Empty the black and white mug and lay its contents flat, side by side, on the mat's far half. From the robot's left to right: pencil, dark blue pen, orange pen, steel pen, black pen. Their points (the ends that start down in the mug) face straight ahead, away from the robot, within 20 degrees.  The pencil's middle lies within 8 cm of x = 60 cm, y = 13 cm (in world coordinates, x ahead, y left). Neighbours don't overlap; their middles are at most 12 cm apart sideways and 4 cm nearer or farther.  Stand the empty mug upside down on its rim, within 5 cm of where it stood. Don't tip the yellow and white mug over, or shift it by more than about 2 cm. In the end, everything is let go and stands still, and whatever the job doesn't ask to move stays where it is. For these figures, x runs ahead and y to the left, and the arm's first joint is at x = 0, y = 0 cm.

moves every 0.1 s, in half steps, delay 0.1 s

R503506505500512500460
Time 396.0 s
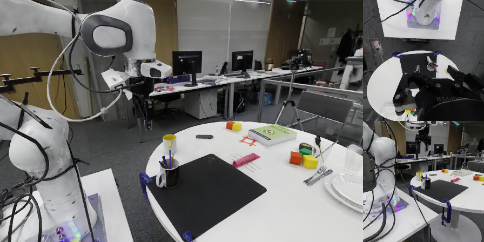C521 R466557389491599512452485586087e361485335

R506512509500524502460
R515528523499556504460
R524542536499582506460
R532556546500606508467
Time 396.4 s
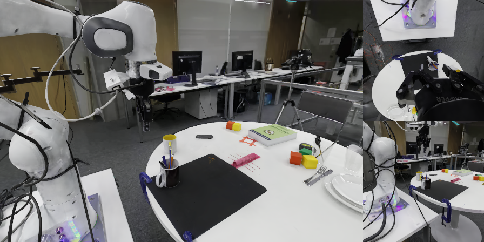C521 R467558391491599513466485593059e362485337

R539564549498620511476
R541568549499630515486
R543568548501632516500
R543568550504634518500
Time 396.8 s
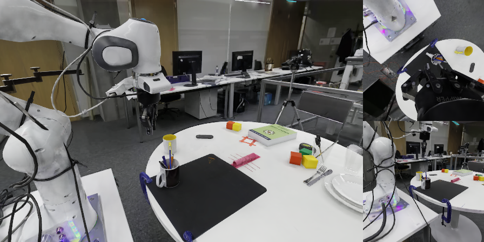C521 R471567398495598517524485596030e364481346

R543568550504634518500
R543568550504634520500
R541568549505634522500
R541564547507628523500
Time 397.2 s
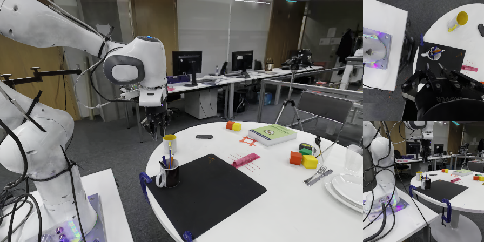C521 R476575405498598521574488566030e368477355

R540560545509622523500
R534548534508596519500
R526536525507572515500
R519520514504546507500
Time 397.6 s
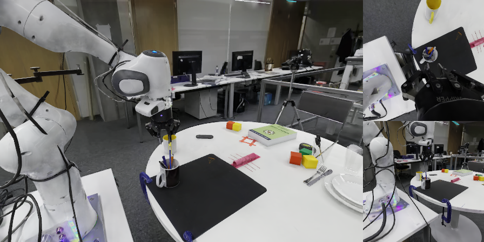C521 R481584412501597524599496511030e376473363

R516508509503526503500
R512500508502514500500
R511496506502510500500
R511494506502508500500
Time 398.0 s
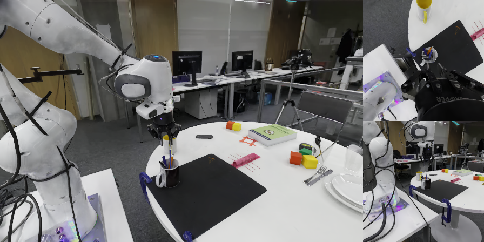C521 R482588413501597525600500494030e379472364

R511494506502506500500
R509494506
R507496505
R503500503
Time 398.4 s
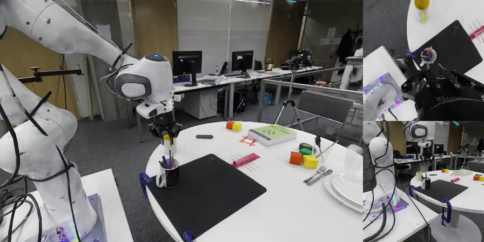C521 R483587414502597525600500492030e379472365

hold
hold
hold
hold
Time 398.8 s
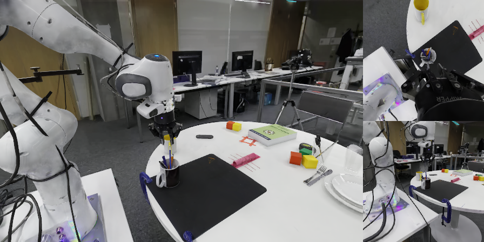C521 R483587414502597526600500491030e380472365

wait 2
R502506508
R502514518502498500500
R503534542506498499500
R503552565508496500500
R501572573508492500500
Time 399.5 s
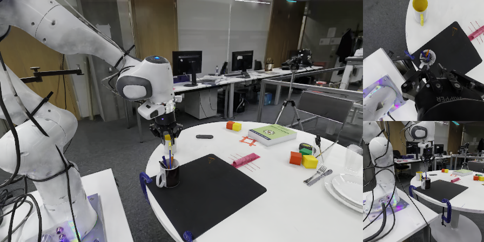C521 R484588416503596526600500491030e381472366

R501586573508490500500
R501588553507492503500
R501584533505492503500
R502568518502494502500
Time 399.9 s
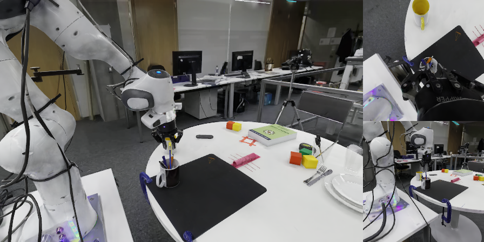C521 R484599425503595530600499491030e394469368

R502554510502494500500
R500534508502494500500
R498518509502494500500
R498506509502494498500
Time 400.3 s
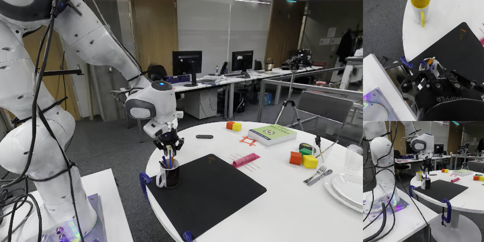C521 R484608426502595531600501492030e406469371

R497500507502494498500
R497498505500494498500
R497500505500494498500
R497500503500494498470
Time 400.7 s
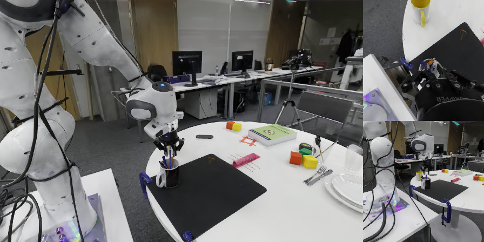C521 R484609427502595531600501492030e408469371

R498500500500496498470
R499500496500498500474
R501500496500500500484
R501502496500500500493
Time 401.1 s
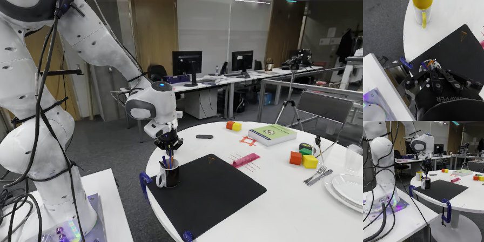C521 R484609428502595531600500495007e407469371

R499502496500500500493
R499494496500500500493
R499486496
R498456502
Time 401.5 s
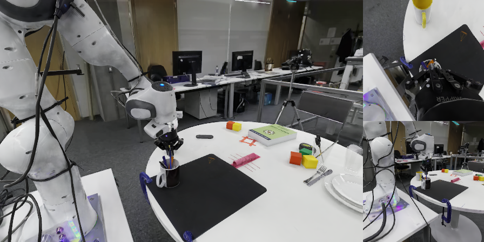C521 R484609428502595531600500495007e407469371

R499428506
R497390517
R494362522
R492352520
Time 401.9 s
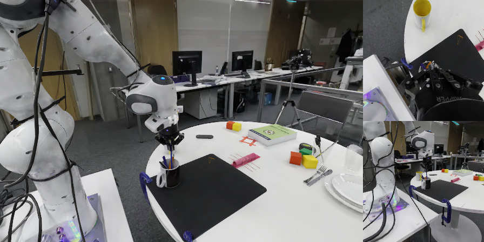C521 R485601430502595533600500496007e401469369

R491354514494504501493
R493386504494504501493
R493416495493504504493
R493454487493506504493
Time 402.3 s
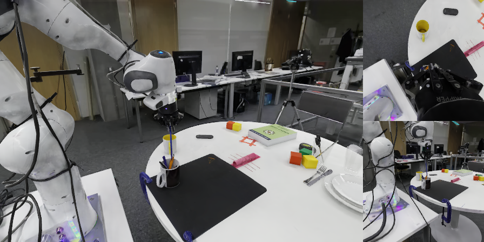C521 R485581436503594534600498497007e388470366

R494480483491506506493
R496492480491504506493
R496496482491504506493
R497496484493504504493
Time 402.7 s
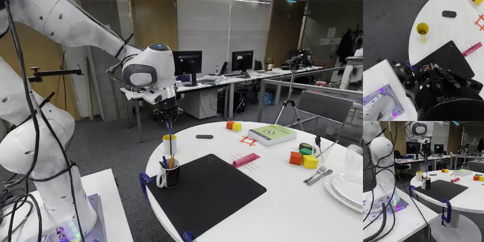C521 R485577436503594534600498496007e385471365

R497496486493504504493
R498494488495504503493
R496494493
R497496497
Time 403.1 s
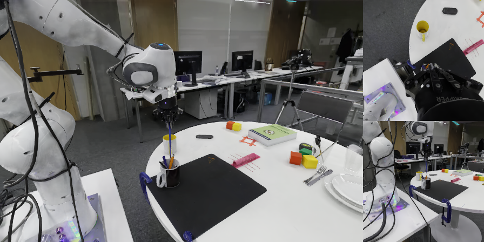C521 R485577434502595532600500495007e385471365

hold
hold
hold
hold
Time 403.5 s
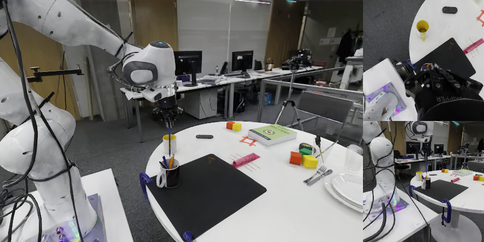C521 R484576434502595531600500494007e384471365

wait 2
R509502504497488497493
R517502511496478493493
R539502529493448485493
R563504546490422480493
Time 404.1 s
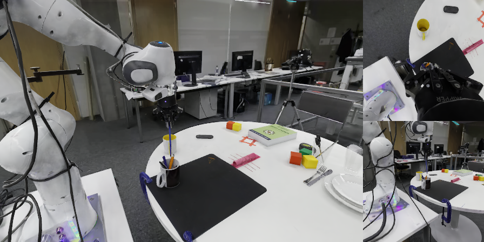C521 R485577434502596529600499497007e384471366

R585516564487398476493
R602532576485384477493
R612560585485376479493
R618584592486372481493
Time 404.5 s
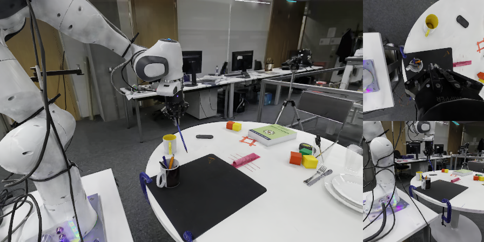C521 R494576438503598520587488548007e397469369

R618604596486368484493
R617614598487368488493
R616618602488366492493
R614620605487366495493
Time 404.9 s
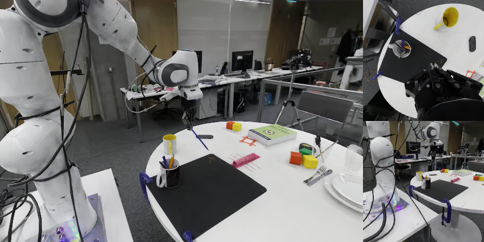C521 R509588447502600509539490592007e423472374

R607618602489372496493
R598618596488378501493
R573612574489404504493
R553606558491426504493
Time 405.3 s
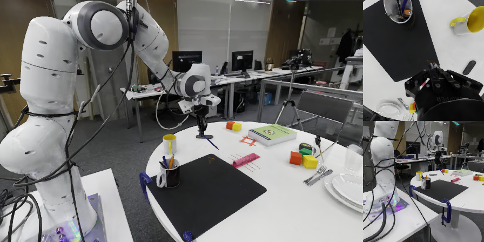C521 R524602458502600503478498597007e446483380

R520594535495452503493
R494582518497470503493
R470570502498482500493
R458562495500488498493
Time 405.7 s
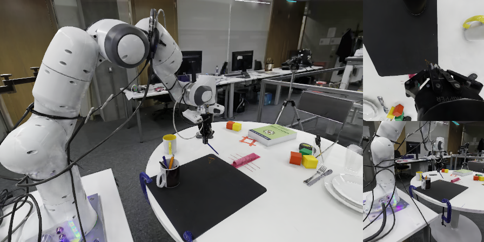C521 R527614460499600500457500590007e456491384

R448566488502490498493
R441572484502492498493
R445586481503494495493
R449598480501494496493
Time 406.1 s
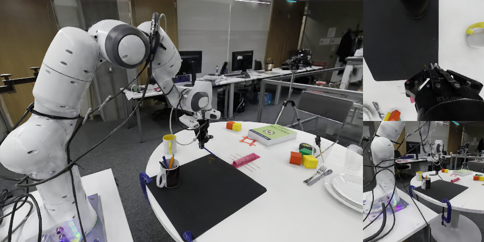C521 R521620459498600499455500589007e456491384

R460604486501496496493
R470606494
R480596502
R485588507
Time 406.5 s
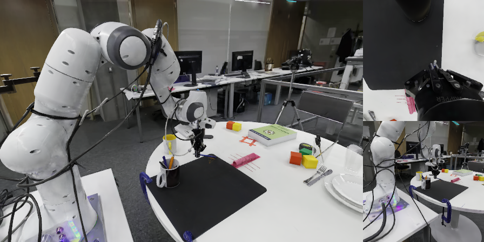C521 R517630455499600498454501589007e457492386

R490566510
R492550510
R494536511
R496528511
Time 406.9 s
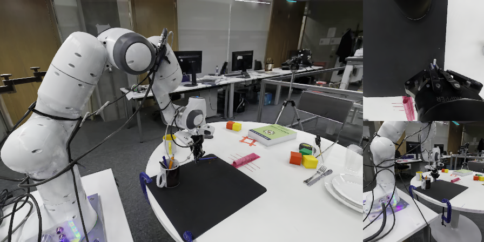C521 R515638455498600499454501589007e460496387

R497526513503496497517
R497524513503496497517
R495524513503496497516
R494524511503496497507
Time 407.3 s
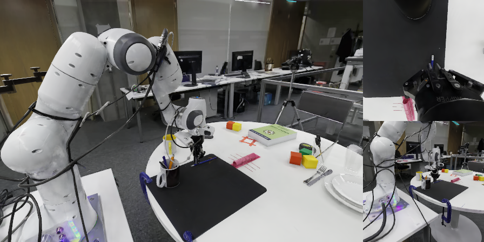C521 R516638455499600499454500589021e460496388

R494522509
R495516505
R497508503
hold
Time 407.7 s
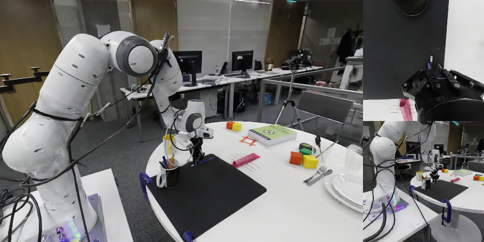C521 R515641456500600500453500588024e460498389

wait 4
R502484502
R502466502
R507420503500500500506
R507376505500498500506
R487344488495484503500
R465330471491468504500
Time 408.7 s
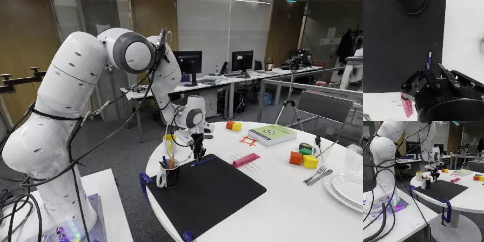C521 R517634458502600501452500588031e457494388

R422352439483436506500
R385378410477410509500
R351406386470390513500
R338418371466380515500
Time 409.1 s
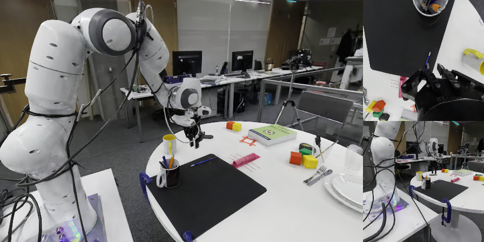C521 R510614454503600494426506567031e445483383

R340424370467382519500
R348426371470386521500
R381438390475410518500
R409450409480434512500
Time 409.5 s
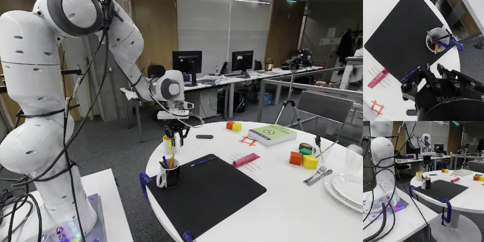C521 R492606443502598482402505519031e429474378

R441466435488462509500
R460478455491480508500
R473486471495490507500
R477490480497496507500
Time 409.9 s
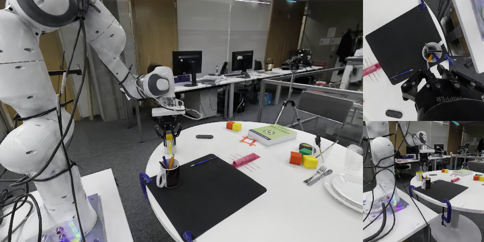C521 R483601434505597476400503491030e415470375

R478492484497498507500
R480492484497500505500
R485490487
R490492490
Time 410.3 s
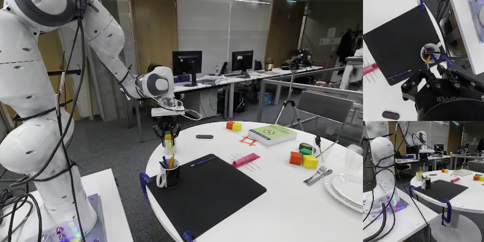C521 R481601432503597475401500490030e414470375

R496494493
R499498496
hold
hold
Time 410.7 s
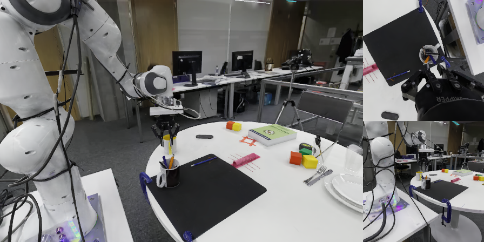C521 R480600431503597474401500489030e411470375

hold
hold
R501502504
R501502504
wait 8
R503500503
R503498503
R503498503
hold
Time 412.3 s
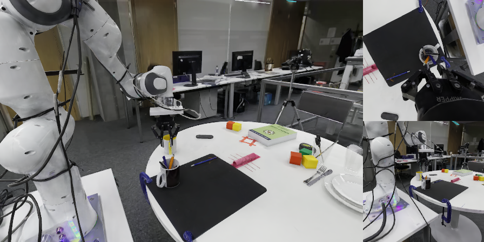C521 R480600431503596474401500490030e411470375

hold
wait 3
R508504488504494501500
R515508476507488503500
R533516444518474506500
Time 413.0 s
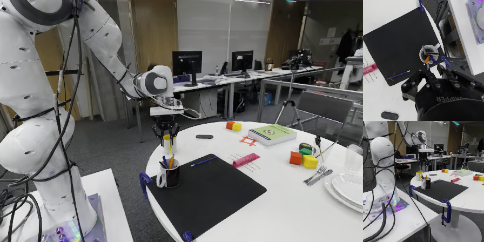C521 R481600431503597474401500488030e412470375

R549526414524462507500
R554538397528456506500
R549544395529456502500
R527552427522466499500
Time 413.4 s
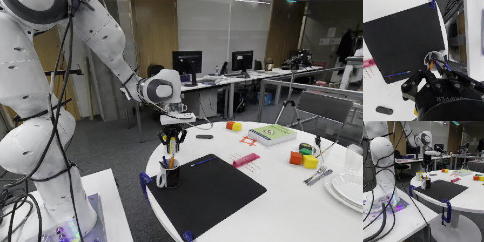C521 R487604424500599484404496474030e413470373

R509558457514474497500
R495554487507484496500
R489552504505490497500
R493538504503494495500
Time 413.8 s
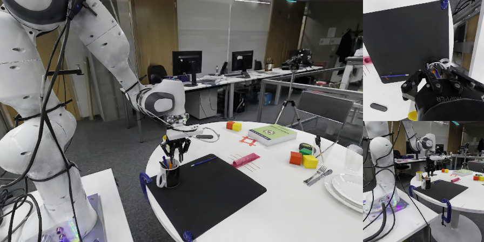C521 R491611415501600493408498461030e416470371

R496526501501494496500
R498516498499496496500
R497508497499496496500
R499504496499498494500
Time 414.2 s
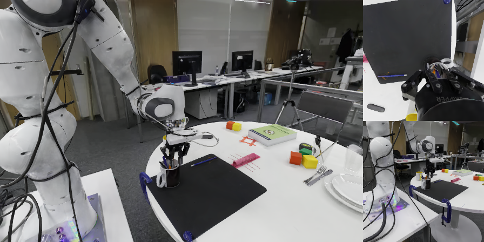C521 R491616416500600495409498459030e420471372

R500502498499498494500
R499502496499498494470
R497502497499498496470
R495502497500500498474
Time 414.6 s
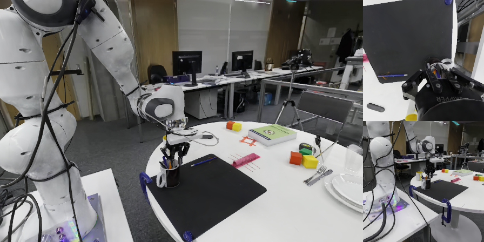C521 R491616416502600494409499458021e420471372

R497502497500500498484
R498502498500500498493
R498502498500500498493
R497494497500502500493
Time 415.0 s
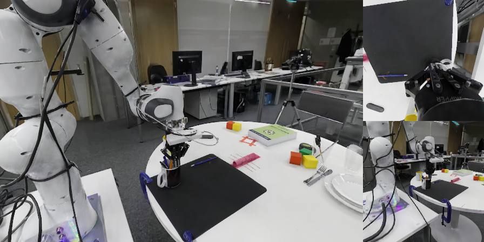C521 R491616416502600494409500458007e420471372

R497486497
R500456490
R503426483
R508388470
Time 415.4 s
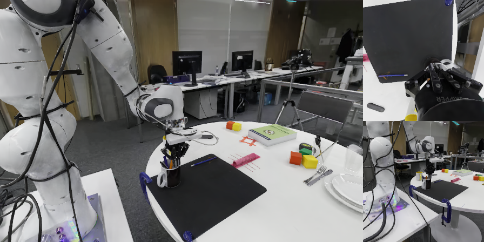C521 R491615415503600494409500458007e418470372

R512358459
R511346457
R510346459
R500378471503496503493
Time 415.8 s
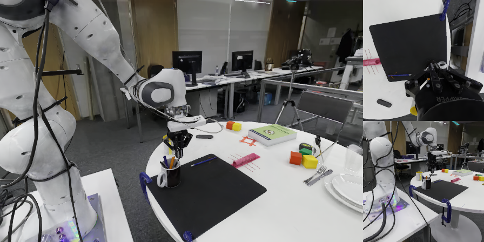C521 R495599409505600492408501460007e405469368

R494408483505496505493
R489444494506496507493
R486468503506496509493
R486482509504496509493
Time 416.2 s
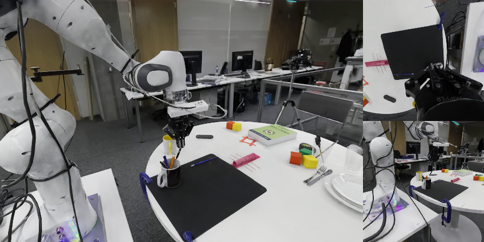C521 R497586405507599492408503460007e395469365

R486488511504496509493
R486488511506496509493
R488488511506496509493
R491486508504496507493
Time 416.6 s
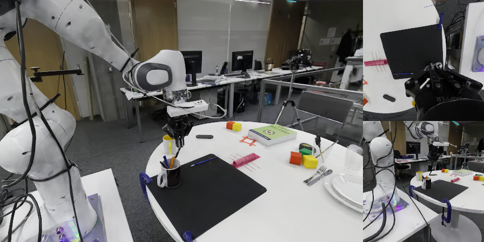C521 R496586405505600493409502459007e394469365

R495488505
R497492505
hold
hold
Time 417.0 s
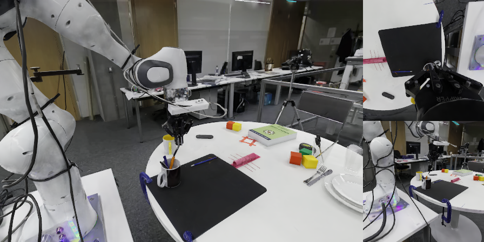C521 R495584406503600494409500458007e394469365

hold
hold
R513502505502514500493
R528502515502524500493
R567506537503556497493
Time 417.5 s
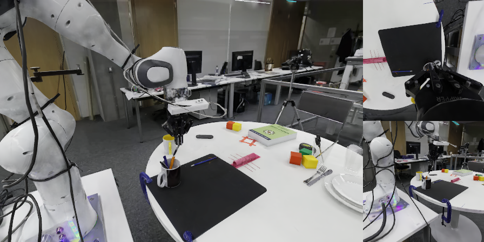C521 R495584406503600494409500459007e395469365

R602514556503580497493
R634540574506602499493
R655564584506612501494
R668596587504616501493
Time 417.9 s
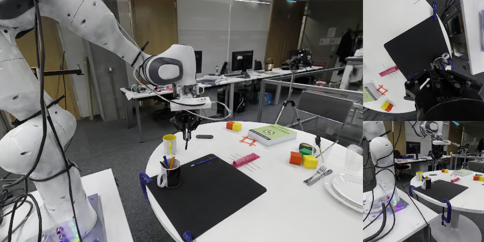C521 R503582412503600497401502490007e402468367

R672616590504616501494
R671628593504616501493
R669630595504616499493
R654626588504604499494
